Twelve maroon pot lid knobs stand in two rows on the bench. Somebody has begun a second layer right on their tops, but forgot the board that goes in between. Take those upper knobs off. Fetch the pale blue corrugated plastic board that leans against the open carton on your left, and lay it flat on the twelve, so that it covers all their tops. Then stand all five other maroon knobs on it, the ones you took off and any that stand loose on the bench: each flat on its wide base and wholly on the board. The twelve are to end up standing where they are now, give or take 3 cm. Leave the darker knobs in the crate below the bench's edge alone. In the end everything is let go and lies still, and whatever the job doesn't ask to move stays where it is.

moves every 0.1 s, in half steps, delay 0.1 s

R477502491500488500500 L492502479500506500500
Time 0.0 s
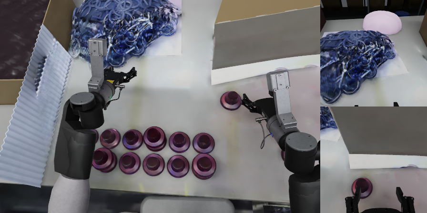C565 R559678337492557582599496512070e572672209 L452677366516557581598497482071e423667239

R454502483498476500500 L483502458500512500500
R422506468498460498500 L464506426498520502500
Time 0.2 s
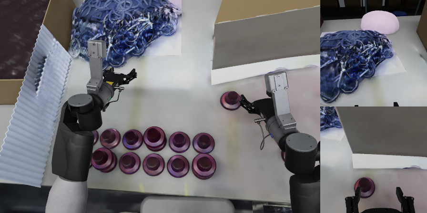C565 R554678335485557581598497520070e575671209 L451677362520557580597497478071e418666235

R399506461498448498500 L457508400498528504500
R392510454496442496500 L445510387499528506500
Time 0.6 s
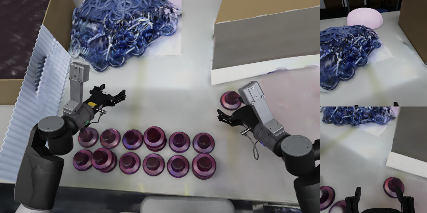C565 R531679326455559567582498557070e589665211 L443678341537557574590497457071e398655216

R395510457496444496500 L445516383497530508500
R393506460498442498500 L449518381495530507500
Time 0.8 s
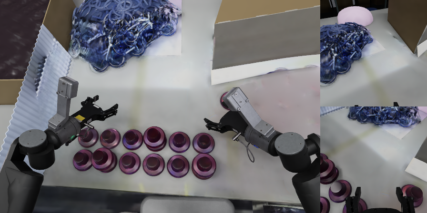C565 R520680321442560555568499573070e594663217 L438678330544557569585499447071e391645205

R393504462498442498500 L447520381494530505500
R395506463498444498500 L445518383496530504500
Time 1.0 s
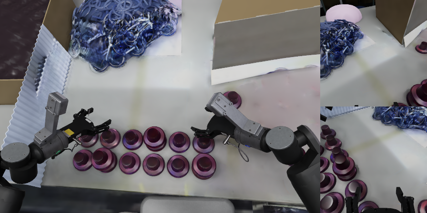C565 R508681316432561540551500586070e596661224 L434679318552558563577499436071e388637196

R396504465500444498500 L443518384497528506500
R419502473500456498500 L445516385494526505500
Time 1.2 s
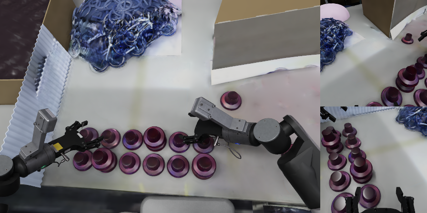C565 R497682312425561525532501595070e596659233 L429680306558559556569501428071e389631188

R438498483502468498500 L447514387494526503500
R467498494502484500500 L454512415496520504500
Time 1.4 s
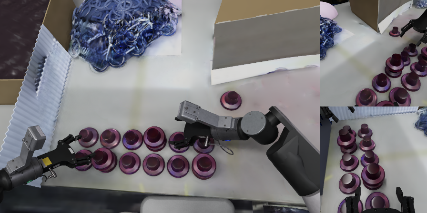C565 R491682309423562516521500598070e594658239 L425681294564560548560500420071e390627182

R488498499 L465510439498512504500
L483504470500506500500
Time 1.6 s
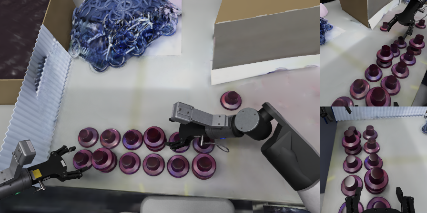C565 R490682309423562515519500598070e593658241 L421681288565561545556500417071e391625179

L491504491e496488498
Le494490503
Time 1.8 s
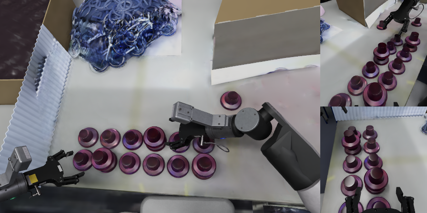C565 R490682309423561515519500598070e593658241 L420682287566561544556500417071e391624178

hold
hold
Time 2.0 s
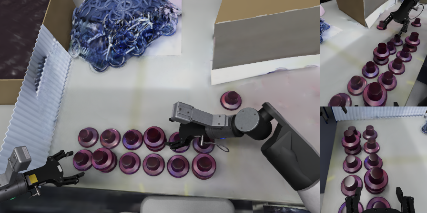C565 R490682309423561515519500598070e593658241 L421682286566561544556500417071e391624179

hold
R476520505 L517522512
R455542509 L537544524
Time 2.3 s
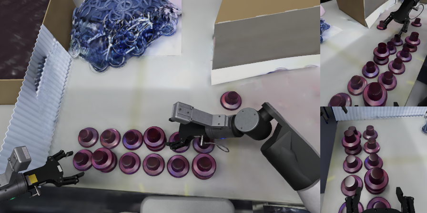C565 R488684310423561515519500598070e591659241 L421683288565561545557501418071e390624180

R440556507 L555556528
R437560509 L558558532
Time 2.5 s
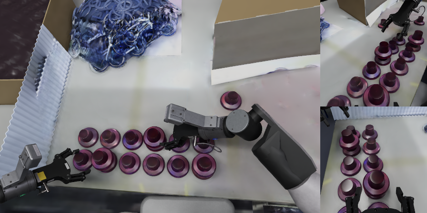C565 R482689311423561515519500598070e587661243 L426689291565561545557501418071e389626183

R446546506498500500486 L547546525498502500485
R460532504498500500486 L536534520498502500485
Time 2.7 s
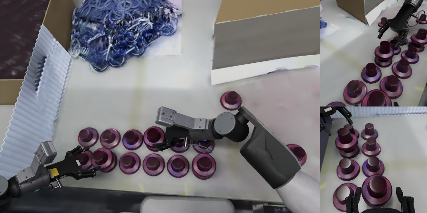C565 R476695311422562514519500598065e583663244 L431694294565562544556500417065e387627186

R481514506500500500460 L519516512500502500460
R494504503500500500460 L508504503500500500460
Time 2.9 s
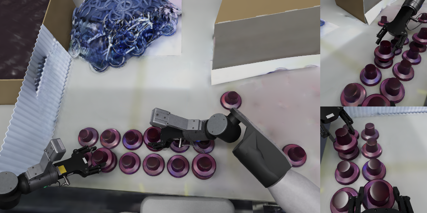C565 R474697312422561514518501598046e581663244 L433696295565561544556500417045e387628188

R500496502502500500460 L502498500500500500460
R500496502502500500460 L502498498500500500460
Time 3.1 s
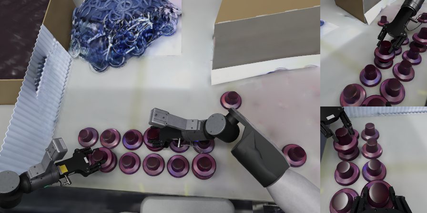C565 R474696312422561514518501598041e581663244 L433696295565562544556500417041e387628189

R500486502500500500460 L502488498500500500460
R502476502500502500460 L502478500500500500460
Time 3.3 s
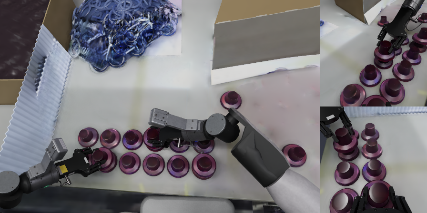C565 R474696312423562514518501598041e581663245 L433695295565562544556500417041e387628188

R500462502 L502466500
R500456504 L502460500
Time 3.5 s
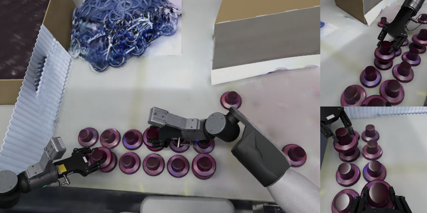C565 R474693312423562514519501598041e581663245 L433692295565562544556500417041e387627188

R502470504 L502474500
R502488504 L502490500
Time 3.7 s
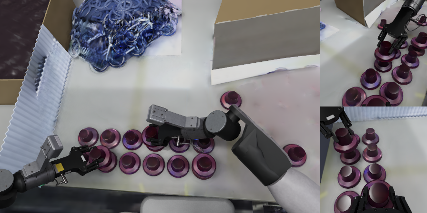C565 R473689312422561515519500598041e581663246 L433689295565562544556501417041e387627187

R504498502
R504498502
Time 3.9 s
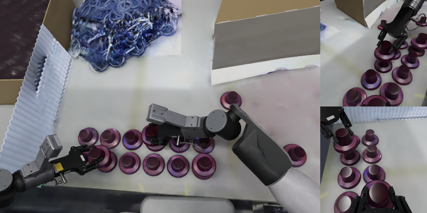C565 R474689312422561515519500598041e581663246 L433689295565562544556500417041e387627187

R502498502
R502498502
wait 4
R503504530500508500490 L503502524500494500490
R505506560500516500490 L506504550500486500490
R505508602500528500490 L510504589500478500490
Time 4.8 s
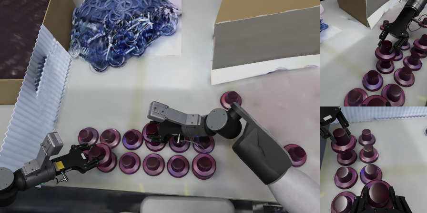C565 R475690318424562519525500597041e579663247 L434689300563562548561500420041e386629190

R506510628500536500490 L513506615500472500490
R505518634500540500490 L516504627502470500490
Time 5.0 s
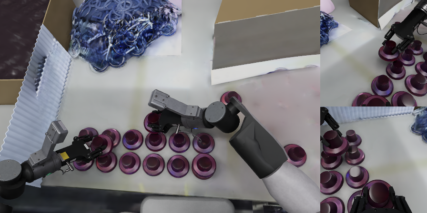C565 R476691331427562529537500593041e574663250 L434691311557562554569499428041e385632197

R505526632500542500490 L518502629502470500490
R500552593500540500490 L519500631502470500490
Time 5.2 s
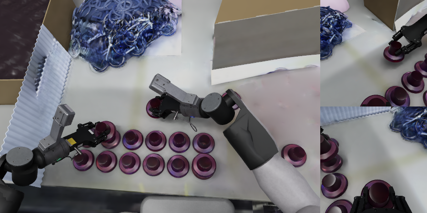C565 R477694345433562541552500586041e567664252 L435692324550563560577499437041e386638205

R498574559500538502490 L519498635504468500490
R494572515496522502490 L521510631504468500490
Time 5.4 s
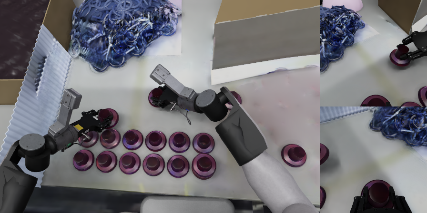C565 R478700353439561551563498577041e561665251 L436693337541563566585500447041e390646215

R494554497496508500490 L522522626504466498490
R496524498498502500529e504498504 L518546589502468498490
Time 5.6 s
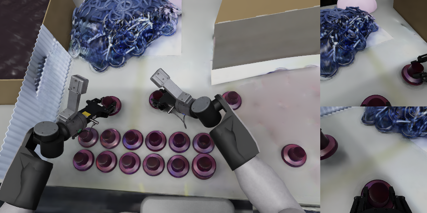C565 R477706353441561552566500575041e559666249 L437696350532562571591500458041e397654223

R498512498498500500529e511496509 L516564551502470498490
R500504502502498498525 L508560519500482498490
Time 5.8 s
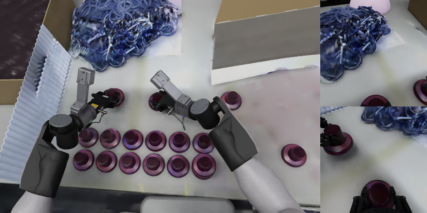C565 R477707352441562552566501575062e559666250 L438702356524561575595501469041e404660227

R500504500502500498508 L508542503
L498518502500500502530
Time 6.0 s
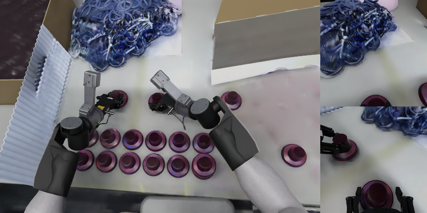C565 R477707353441562552566500575069e560666250 L439706356523561575596499471041e407662227

L500510502500500502530
R498502498 L502502502500500500526
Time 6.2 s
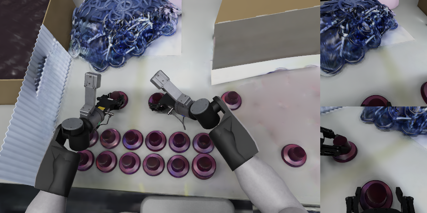C565 R477707353441562552566500575069e560666250 L439707356523562575596500471062e407662227

Re509496505 L500502502500500500508
Re509496505
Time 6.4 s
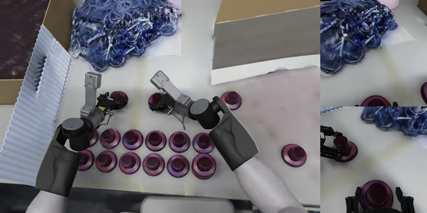C565 R476707352441562552566500575069e560666250 L439707356523562575596499471069e407662227

R504500502
hold
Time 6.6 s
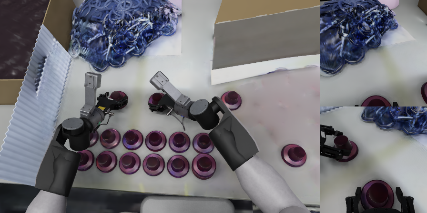C565 R477708352441562552566499575069e560666251 L439707356523562575596499471069e407662227

hold
hold
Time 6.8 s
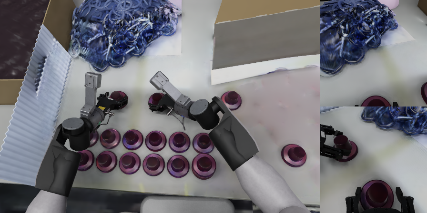C565 R477708352441562552566500575069e561666251 L439707356523562575596500471069e407662227

hold
hold
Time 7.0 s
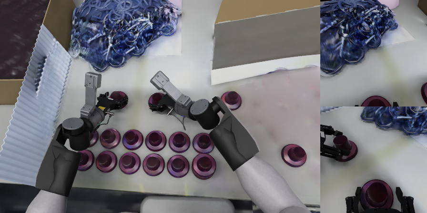C565 R477708352441562552566500575069e561666251 L439707356523562575596500471069e407662227

hold
R504478498500498500500 L499480494
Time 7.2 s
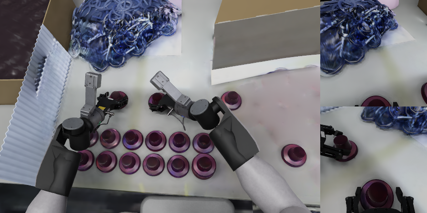C565 R477708352441562552566500575069e561665251 L439707356523562575596500471069e407662227

R507456493500496500500 L497458490
R529432471500488502500 L480426480498496500500
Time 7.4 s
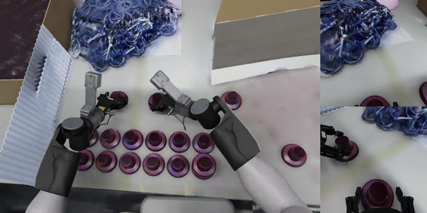C565 R477704351441562551565500576069e563665251 L439704355523562575596499471069e406662226

R551422448500480502500 L465408472496492498500
R576446425502480500500 L445398472498492498500
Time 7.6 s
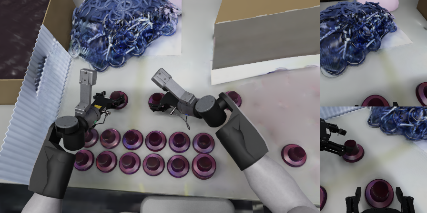C565 R482695346436561546559501581069e570664249 L436695352522564574596498473069e405661225

R586470406502478498500 L428400472498492498500
R591488393500478496500 L416402471498490498500
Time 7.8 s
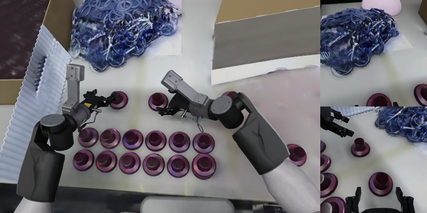C565 R489691336432561541552501586069e581663245 L430685349521564574597496476069e402659223

R591484397500480498500 L417404473498490498500e454462485
R591486395500478498500 L412408472498492498500e446452486
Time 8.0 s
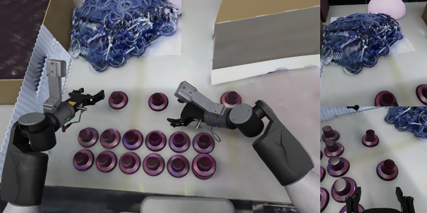C565 R498689325429561535544500590069e592660238 L422676346520565573598494479069e398656221

R591488397500478498500 L404414468496492500500
R591488395498480498500 L398426467496490498500
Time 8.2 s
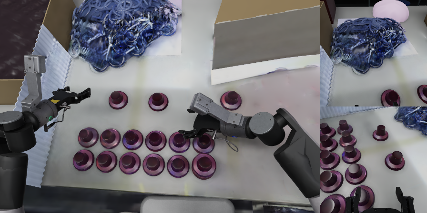C565 R507686314426560529536500593069e602654230 L413667343519566573598493481069e393651220

R591488393498480496500 L394434466496490498500
R591488395500478496500 L385450462494490499500e445426460
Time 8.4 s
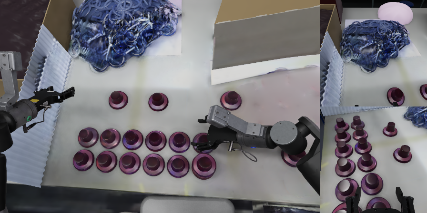C565 R515684304424560523529500596069e611647222 L403660339518567572598491484069e389646217

R589490396500478496500 L379460459494488501500e449420453
R573496415497484494500 L377478457494488501500
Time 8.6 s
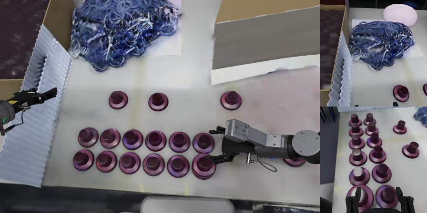C565 R524681294422560517521499598069e618636215 L391655336516568572599490488069e385639213

R555502434495488494500 L381490459494490499500
R528504463498494498500 L406500466494492499500
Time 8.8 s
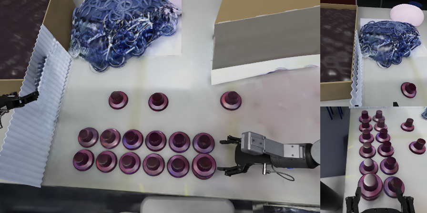C565 R529680287422561513516499599069e622627211 L380654332514569571599489491069e382634209

R510508485 L431502475496494500500e483454476
R502504496 L466502488e488466483
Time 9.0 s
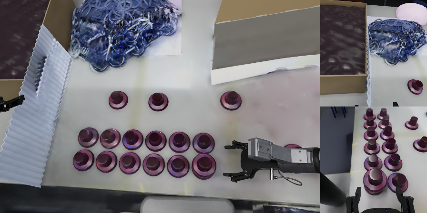C565 R530681285422561512516500599069e623624210 L373654329513569571599488493069e381630207

L487504493
hold
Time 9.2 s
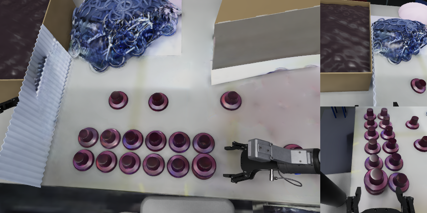C565 R530681285422561512516500599069e623624210 L371654329512570570599489494069e380628206

hold
hold
